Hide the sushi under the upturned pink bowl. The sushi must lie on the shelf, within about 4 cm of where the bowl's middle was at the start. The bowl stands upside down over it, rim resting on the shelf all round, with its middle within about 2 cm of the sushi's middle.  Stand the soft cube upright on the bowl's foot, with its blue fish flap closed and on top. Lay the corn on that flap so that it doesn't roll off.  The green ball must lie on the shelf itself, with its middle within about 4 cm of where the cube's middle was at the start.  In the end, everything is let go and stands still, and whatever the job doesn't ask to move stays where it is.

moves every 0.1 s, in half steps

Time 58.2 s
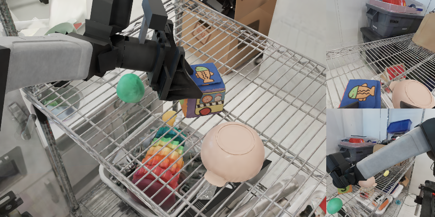C548 R516624381595529511516484403073

R501470522512498495500
R501472520512498495500
R501474518510498495500
R501480514510498497500
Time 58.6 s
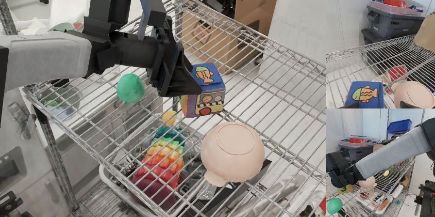C548 R516622383595528512517485403073

R503484510508500498500
R502488506506500498500
R502490504
R502494502
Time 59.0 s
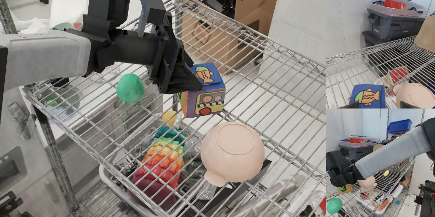C548 R516621384596526513517488402073

hold
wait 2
R502498506500498498500
R505498512502496494500
R507498516502494492500
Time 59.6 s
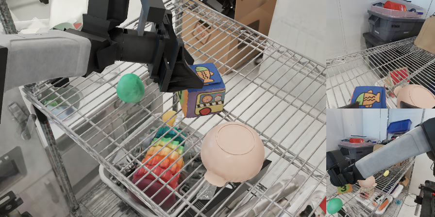C548 R517620384596524514517489402073

R507502514502494494500
R505510510498494494500
R502514508496494496500
R502516506
